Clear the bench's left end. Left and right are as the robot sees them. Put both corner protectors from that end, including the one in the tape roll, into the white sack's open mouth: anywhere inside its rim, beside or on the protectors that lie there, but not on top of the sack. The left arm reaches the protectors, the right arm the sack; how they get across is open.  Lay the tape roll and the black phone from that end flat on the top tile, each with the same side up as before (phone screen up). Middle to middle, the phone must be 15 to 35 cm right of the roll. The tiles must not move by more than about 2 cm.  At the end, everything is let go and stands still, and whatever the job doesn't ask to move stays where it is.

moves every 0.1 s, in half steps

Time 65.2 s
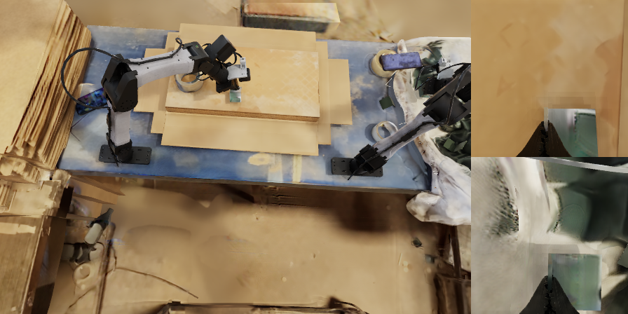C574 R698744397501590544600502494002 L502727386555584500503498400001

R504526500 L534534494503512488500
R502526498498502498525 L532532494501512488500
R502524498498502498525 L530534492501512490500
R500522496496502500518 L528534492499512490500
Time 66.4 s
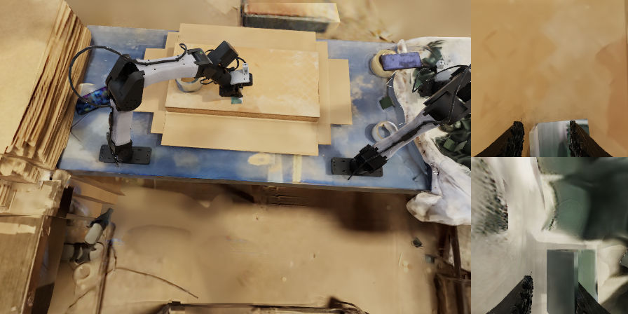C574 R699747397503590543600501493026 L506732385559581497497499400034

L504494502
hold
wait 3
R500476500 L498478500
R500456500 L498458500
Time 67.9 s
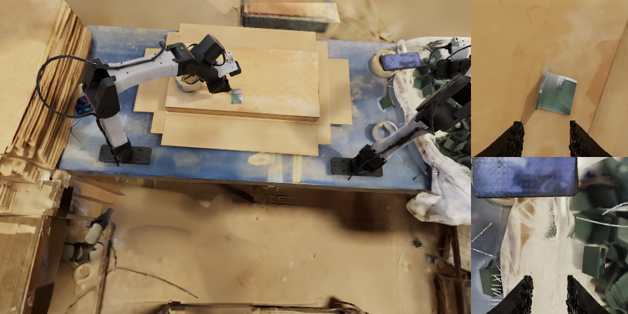C574 R684716398500589545600499504026 L491719384553584511535491407034

R296484480503448512508 L362498536487398517540
R305482482507448510508 L360490536489398517540
R311474483510450507505 L360486534489398517540
R311472483512450507500 L355488529489398517521
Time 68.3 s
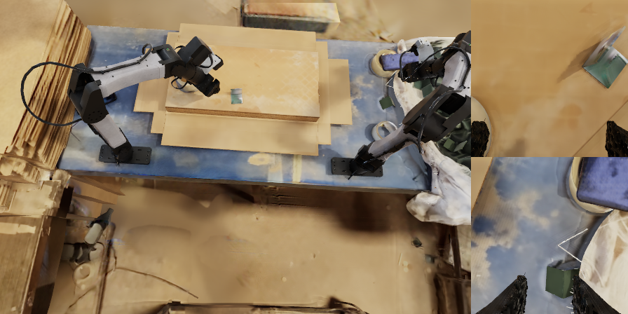C574 R654716396485589543596502529034 L475720387539589524571488431088

R311474481512450507500 L349492525489396519512
R315478481511452509500 L345492521489398521500
R316480479511454509500 L345490519489398521500
R319482481509458512500 L343490515489398521500
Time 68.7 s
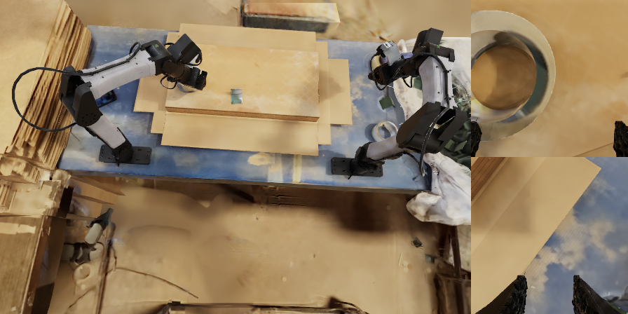C574 R624714394471588538584504555034 L458720391520593530594489469093

R323480482511460511500 L340490511487400523500
R327478488513462511500 L340490505487400523500
R331478490513464511500 L342490503491400521500
R331478492515464511500 L344488501495402518500
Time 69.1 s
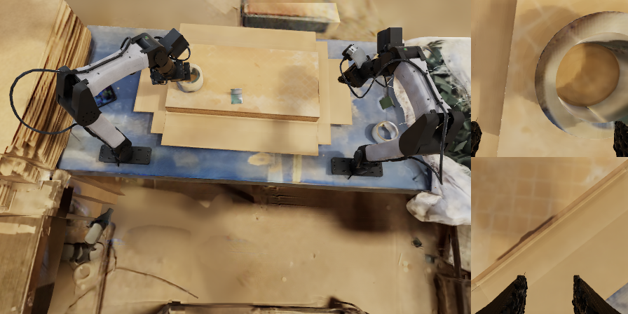C574 R595714391459586530566506574034 L441721394502596526599494514093

R333478496515464509500 L346490499499402516500
R336480500513466509500 L345496495499402516500
R336482508512466507500 L347504493497402516500
R335472514517466509500 L351508491497404516500
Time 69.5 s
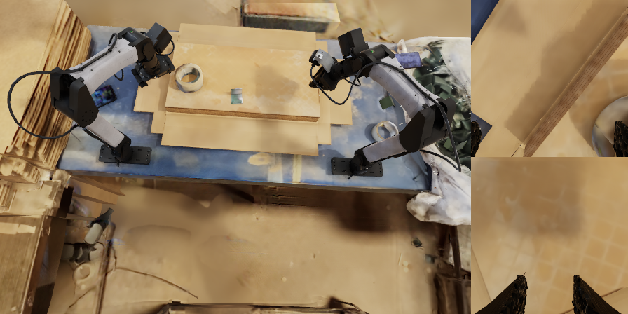C574 R567715387451585519547507588034 L423724397489597521582497557093

R331466514519464511500 L353512489497406516500
R328464512519464513500 L355514485497406518500
R326466510517464513500 L359514484497406518500
R326468506517462513500 L361516482495408518500
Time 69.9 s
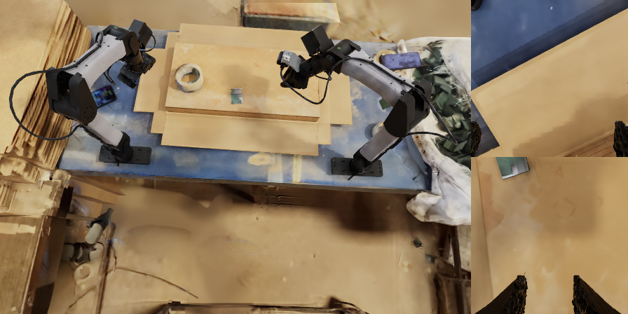C574 R539714387445583511526505596034 L405727399482597513549497587093

R328468504515462513500 L363522482491408519500
R330468500515460513500 L365528480487408517500
R348470497513460511500 L368530478487408517500
R367476486509460510500 L371524480489410517500
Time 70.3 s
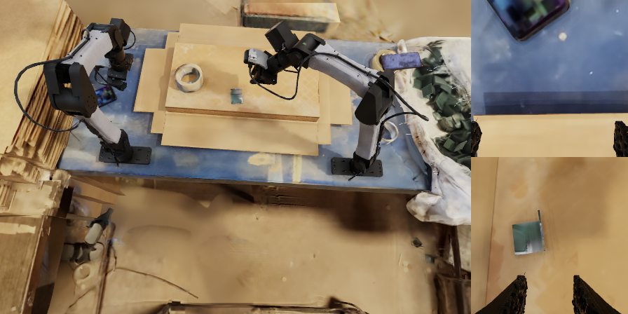C574 R511712389439579506508499600034 L386733400478598499505502600093

R403496480502466504500 L375520481489410515500
R426512474498472500500 L377516489491412515500
R456522475496480498500 L395518492491426515500
R475524475496486496500 L413522489491440513500
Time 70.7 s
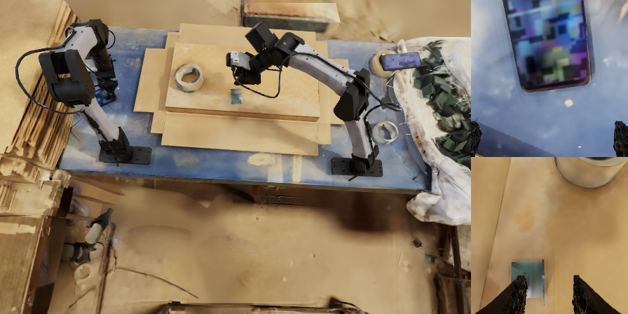C574 R499716388439579500498498600034 L370739400480597486465506593093

R489510479496488498500 L441522485491464513500
R493494482498490502500 L455518489491478511500
R493486486500492504500 L469504492493488510500
R495484486500492504500 L475496487493490510500
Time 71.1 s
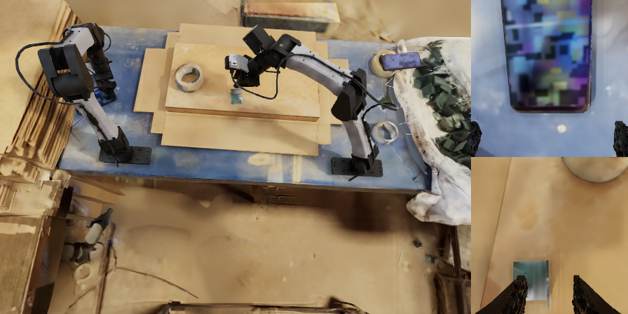C574 R499718388441580499497500600034 L366744401481597483456508590093

R495484486500492504500 L477488485495492510500
R495484486500492504500 L477486485495492510500
R495484486500492504500 L479486483493492510500
R495486488500494504500 L479486483493492510500
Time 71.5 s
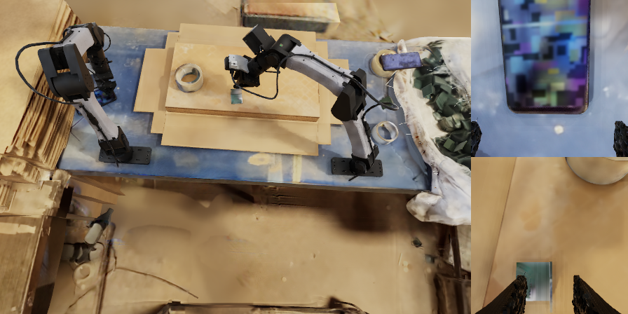C574 R498717387440580497495500600034 L366744401481597483455507589093

R496488492 L481486483493494510500
R498490496 L485488483492496508500
R500492500 L491490483490498505500
R500492502 L497494484492500502500
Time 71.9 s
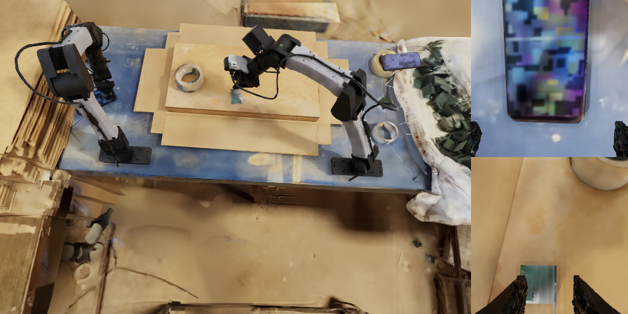C574 R498717386440580496493500600034 L363743400478596481453506588093

R502494502 L499496490
R502494502 L502500492
R502496502 L502502496
R502496502
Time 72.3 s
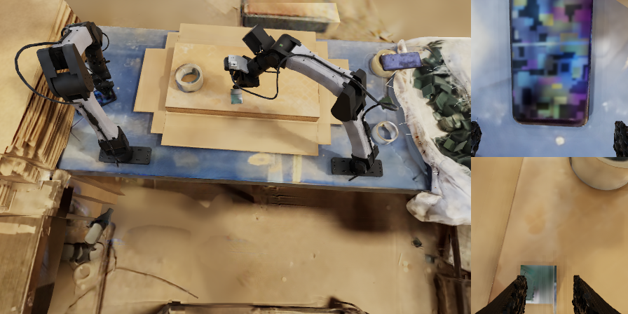C574 R498716386439579496493500600034 L363742399477595479453508588093

R502496500
R502496500
R502496502
R502496500
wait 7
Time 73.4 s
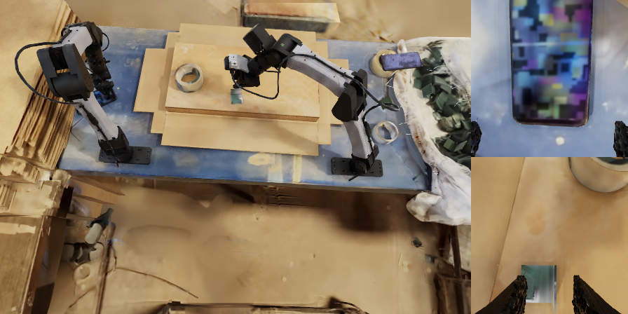C574 R498715386439579496493499600034 L363742399477595479453508588093

R500506502
R498504502
R498504502
R498504502
R501510510502500502500 L498518504504500500500
R501518520502498504500 L494534508508498502500
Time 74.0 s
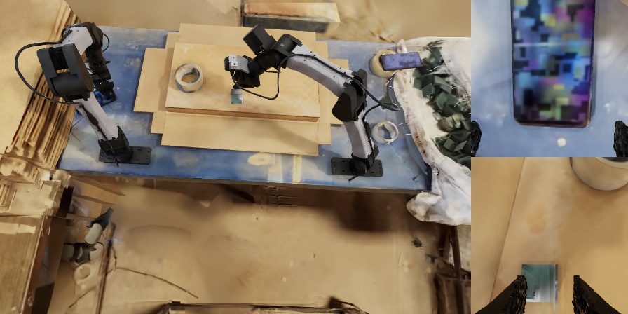C574 R498717385440580496493500600034 L363743398477595479453508588093

R499532518 L495550510512498503500
R493536518504498506500 L493554518514498505500
R493546518504498504500 L493552520516498505500
R493548518504500506500 L491544523516498505500
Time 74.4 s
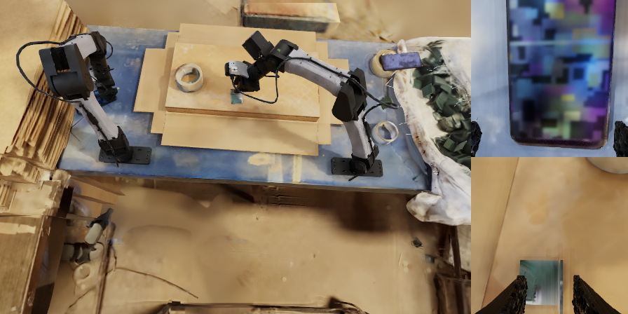C574 R499724385441581495493501600034 L364751397477595480452507588093

R491544519504500506500 L491534523514500505500
R495542516504500506500 L491526521514500505500
R493526516504500508500 L491520519512500505500
R493520516504500508500 L493520516510498505500
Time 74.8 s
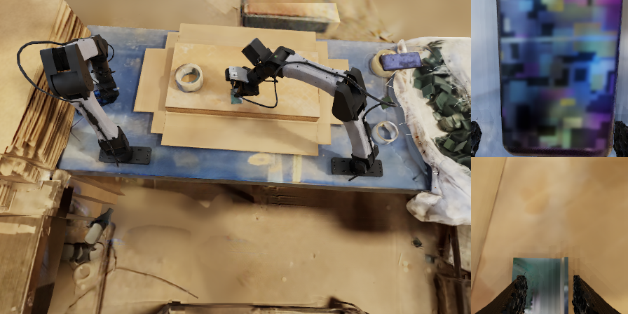C574 R499732385442581494493502600034 L364754397477596482452505588093

R493508516504500506500 L493522516510498505500
R493498516504500506500 L493524516510498505500
R495498514504500506466 L493526514510500505500
R495498514504500506466 L493530514510500505500
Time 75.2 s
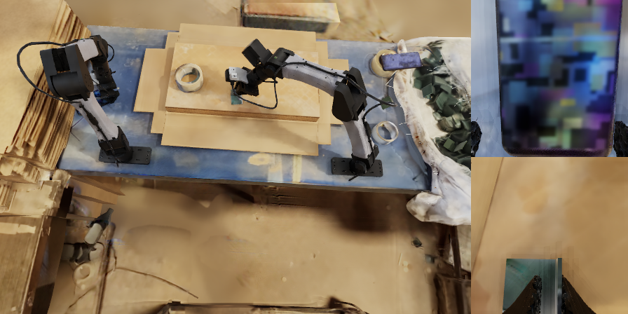C574 R499732385441581495493501600008 L364755397476596484453503588093

R497500512502500504486 L493530514508498506500
R501502510 L493524512506498504500
R500500500500500500500 L500500500500500500500
hold
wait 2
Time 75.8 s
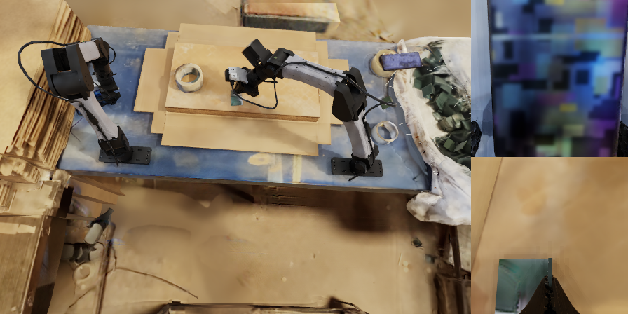C574 R499732386441580495493501600002 L364757397476596484453502588094

R500478502500504500499 L500502500500500500460
R500458502500510500499 L500502500500500500460
R520422501500522500499 L500502498500500500460
R538386502502532500499 L500504500500500500460
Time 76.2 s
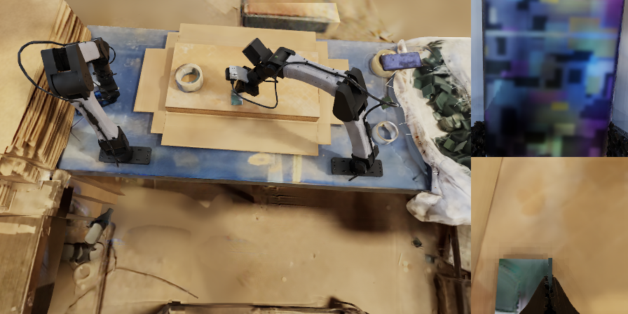C574 R500728386441580497497501600002 L363757397476596485453502588080

R592388501502542502499 L500504500500500500460
R638418498502548500499
R676468500498552494499 L516498499500506500490
R675490520500554496499 L530494498500512500490
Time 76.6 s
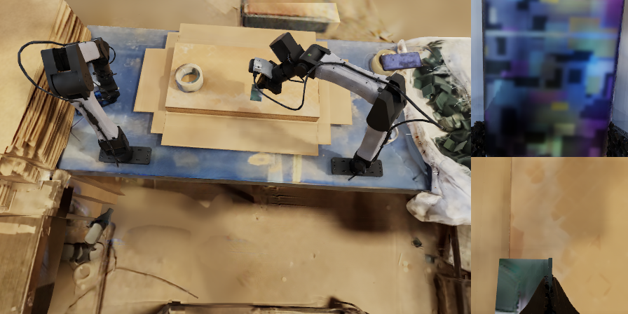C574 R522715381441581508517502599002 L363757397475596485453502588080

R668496526504552500499 L550492495500518500490
R664494522506550502499 L568490492500524498490
R661488520508548502499 L578478493500528496490
R663484518508546502499 L574466496502526496490
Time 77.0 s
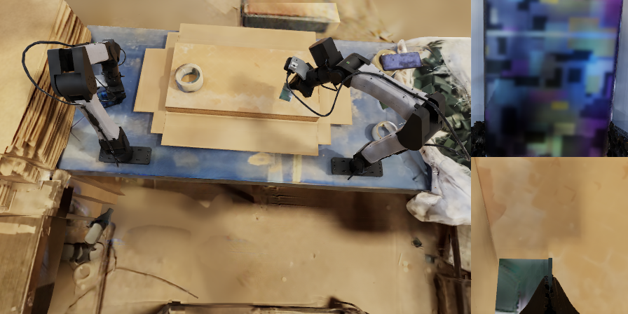C574 R551714382445580523540502592002 L372757396472595486463503593080

R665488516506546502499 L562450496502522496490
R671496510502544500499 L550432493502518496490
R672504498498542496499 L532418492502512498490
R671510486494536496499 L522406497504508500490
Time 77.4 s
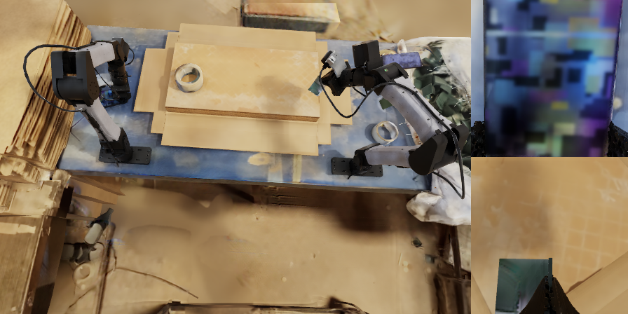C574 R580710385452577542565498576002 L379752395474596487472505596080

R667514474492532496499 L516404503506508502490
R664518468490530497499 L516406505506506502490
R660520464490526499499 L512426501504506502490
R656520461488524501499 L508444500
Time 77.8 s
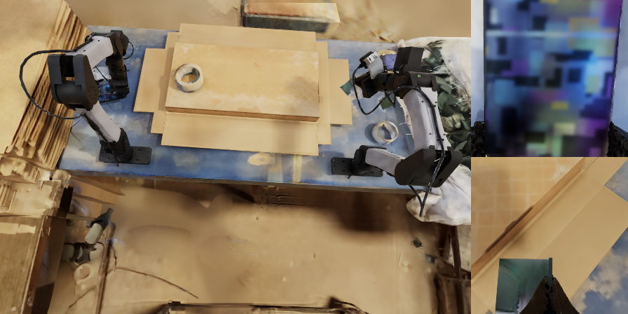C574 R611710384467578554582496557002 L381744395473596488474505597080

R652520459490522503499 L504458498
R644518457490520505499 L504462502506502502490
R642516464492518506499 L504462506508502502490
R643508472496518506499 L502466508508502502490
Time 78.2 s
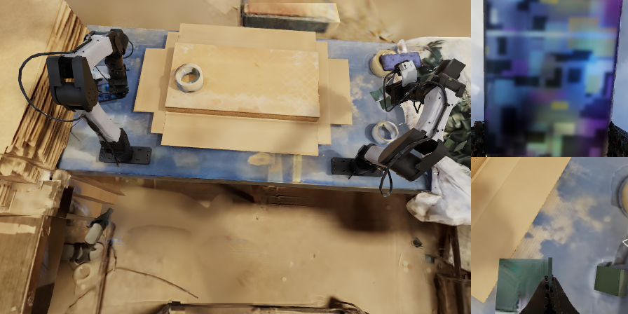C574 R640713378479580557593498537002 L381741395473596489475504597080

R647500475500520504499 L500478506
R647498477502520504499 L498492502
R649500477500522506499
R651502479500524506499
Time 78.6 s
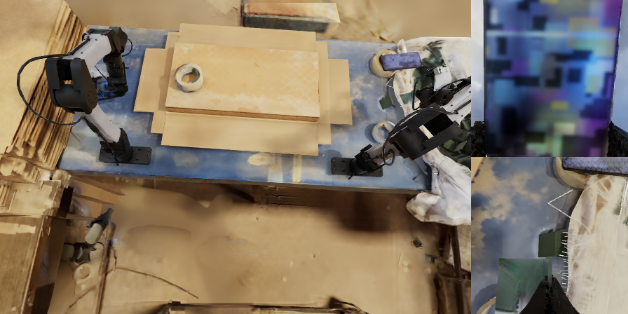C574 R668714374491580560598497519002 L382738395473596490476503597080

R653504479500528508499
R655506479502530508499
R653522483502532508499
R649538485502534506499
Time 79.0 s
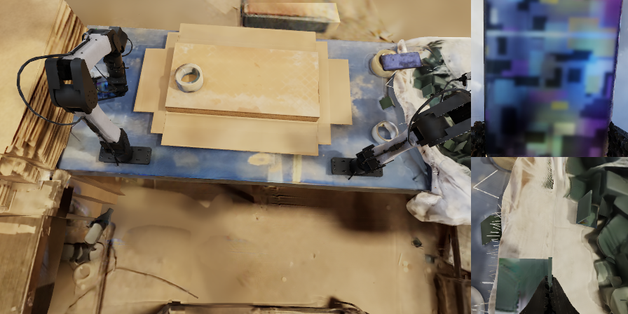C574 R694716369500580560600498501002 L382738395473596490476503597080

R608574492502524506499
R576600497502516504499
R542612502502508504499
R522620503502504506499
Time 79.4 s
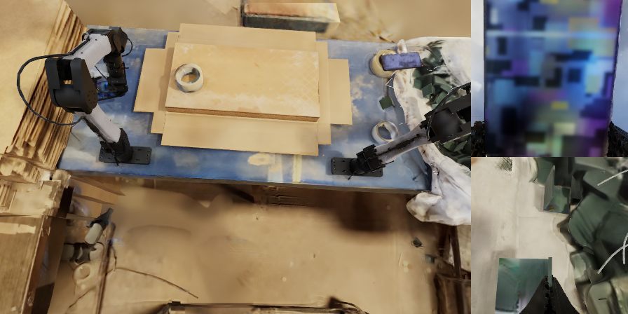C574 R704729368504580560600499495002 L382738395473596490476503597080

R516606501502504504499
R516590503
R514570503
R512558503502504504499
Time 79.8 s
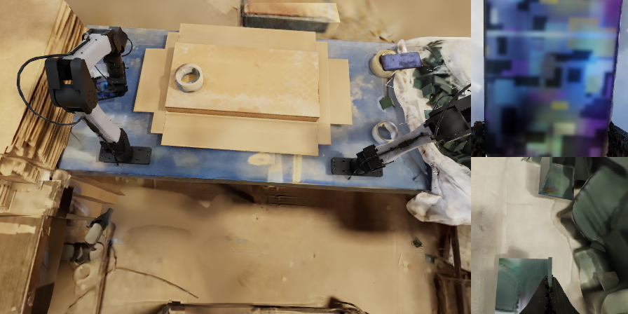C574 R705739369506579561600497494002 L381738395473596490476503597080

R508548502502504506499
R500548498501504510499
R492546494499504512499
R488544493499504514499
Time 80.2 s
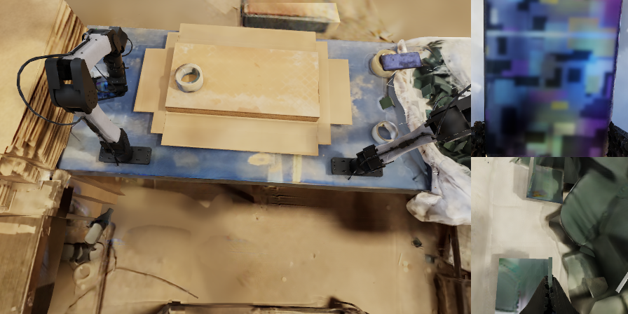C574 R708741370509578562600493494002 L381738395473596490476503597080

R486542493497504516525
R484540493497502518525
R484540493497502518518
R486536493497502518500
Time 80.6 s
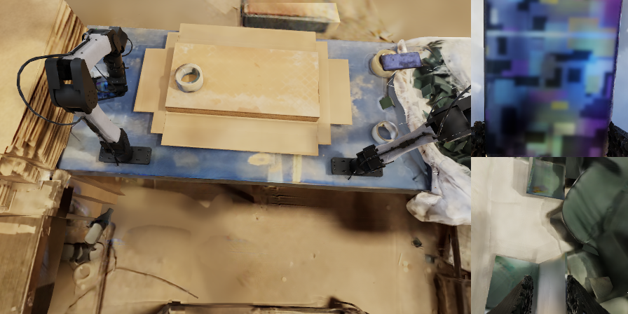C574 R707743369508578562600495494026 L381738395473596490476503597080

R486526495499502514500
R490512497499502510500
R492502498500502506500
R492502498
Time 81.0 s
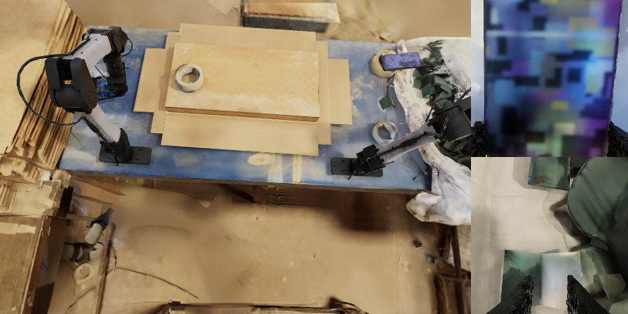C574 R707746369506579561600499493026 L381738395473596490476503597080

R496502500
R496502500
hold
hold
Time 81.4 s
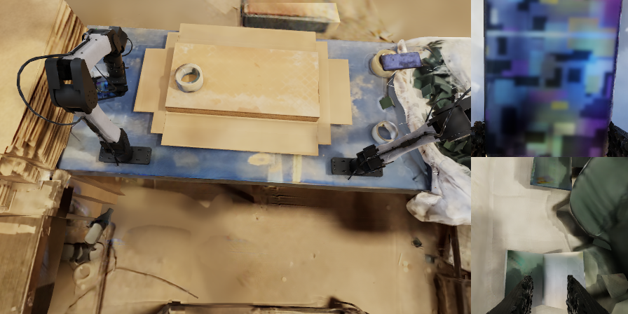C574 R706746369505579561600500492026 L381738395473596491476502597080

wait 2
R500480500 L518488499500510500490
R500458500 L536476496500518500490
R500416500 L568448492502538500490
R506370504502500494500 L587424487502550500490
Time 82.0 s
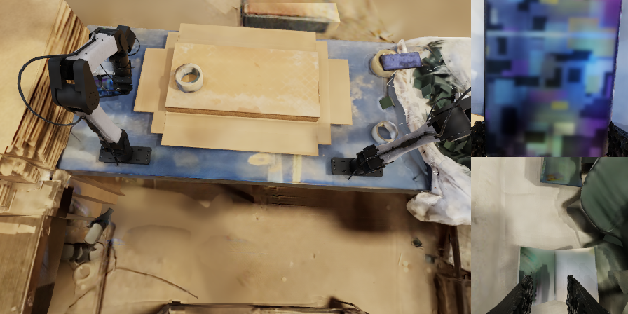C574 R705743368501580560600505492026 L389736397472596496487501599080

R496338506503500490500 L609398476502564500490
R478326503503500490500 L620384467500574502490
R456348503502500494500 L628398460498580504490
R446376503 L630418454496582506490
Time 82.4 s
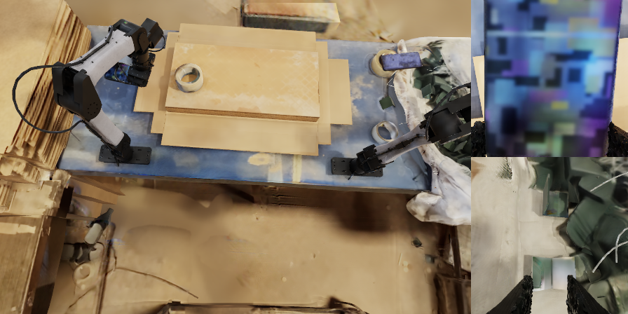C574 R703722368505579562600501491026 L414721397475596513527494596080

R448410503 L632448454494582508490
R454428507 L636470460495582510490
R472444508500498494500 L642490470495582510490
R486452507499498490500 L649500475497582512490
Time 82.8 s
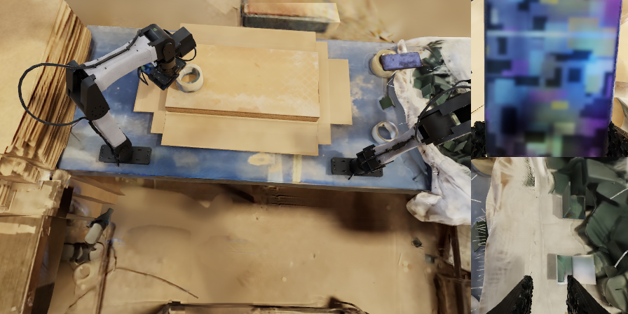C574 R697716368501579561599506491026 L440717391482596523565494576080

R496458508501498488500 L647500479501582510490
R500458508501496486500 L649496485504582506490
R502458508501496484500 L644496489504580504490
R502458508501496484500 L644496497506576502490
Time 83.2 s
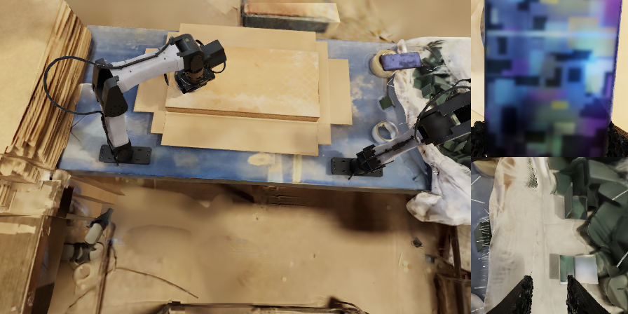C574 R696714369501579561599506491026 L465717387490595529590496544080

R502464508501498486500 L640498500506574502490
R502478502499498490500 L638500500506572500490
R504494498 L628502498506568500490
R504506496 L622502497506564500490
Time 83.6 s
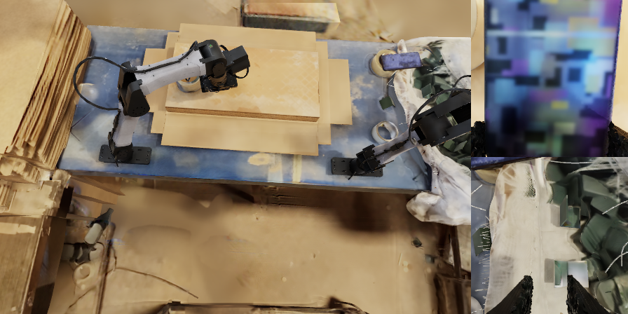C574 R696710369505578562600500492026 L487719386499594533599496512080

R502506498 L610508495506562500490
R502506500 L602514494504560500490
R502504500 L576532494500548502490
R502504500 L562544496496536504490
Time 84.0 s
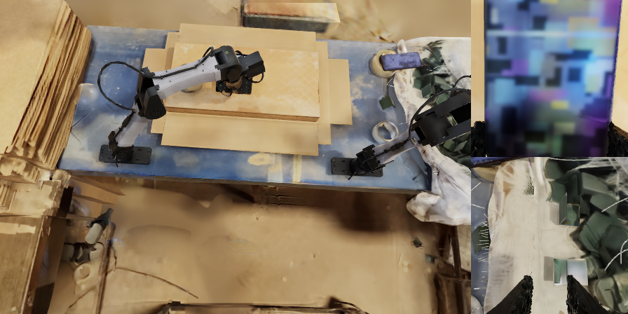C574 R697710369505579561600500492026 L500723385505594534599499488080

R502504500 L540552496494524502490
R502504502 L532552496494516500490
L524546495494512498490
L524548495494510496490
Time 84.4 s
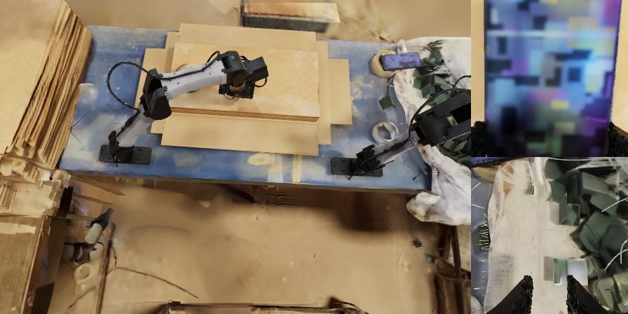C574 R697710369505579561600500492026 L501729385502594533598503483080

R502504500 L522548495494508496490
L522544495494508496490
L522534495494508494490
L522526495496508492490
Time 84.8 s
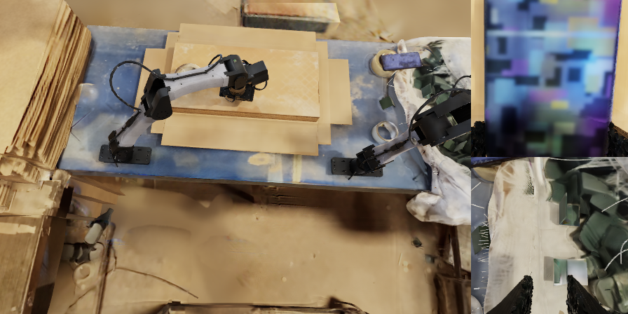C574 R697710369505579561600500492026 L502734385501595532598505482080

L520524495496506494490
L520522495496506492490
L522514495496506492490
L520514495496506492490
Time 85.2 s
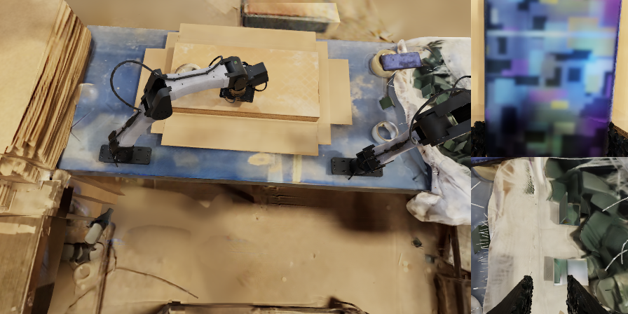C574 R697711369505579561600500492026 L502735385501595532598505482080

L518512495496506492515
L518512495496506492515
L518512495496506494514
L514512493494506496500
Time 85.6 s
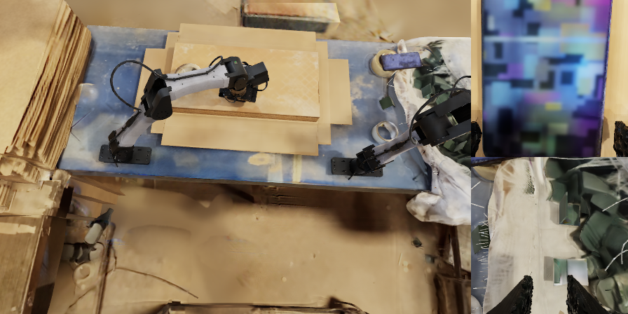C574 R697711369505579561600500492026 L503735386503594533598503482093

L510512491494506496500
L506512492494506498500
L504510492494504500500
L502504494
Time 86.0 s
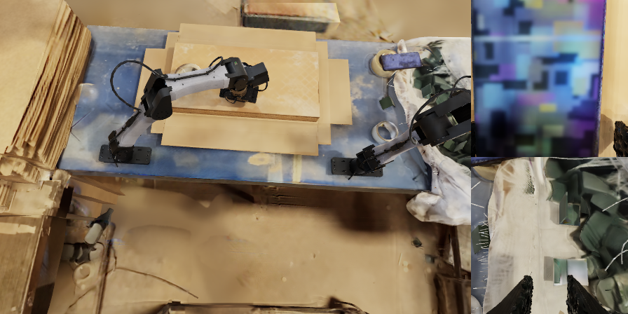C574 R697711369505579561600500492026 L504736386504595532598502480093

L502504494
L502504494
L500504494
L500504496
L500504496
L500504496
L500504496
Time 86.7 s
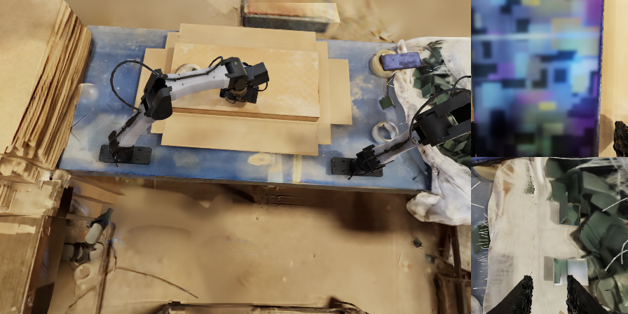C574 R697711369505579561600500492026 L504736385505595531598502479094

hold
hold
hold
hold
